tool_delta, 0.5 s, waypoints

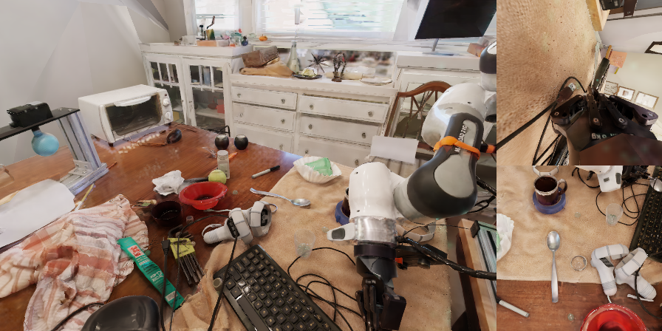R 223 484 192, -15 55 -82, 5 -83 -56, 4. Camera 512, -1 52 86, 100 1 0

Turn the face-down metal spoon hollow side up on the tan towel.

R502497500501501501510
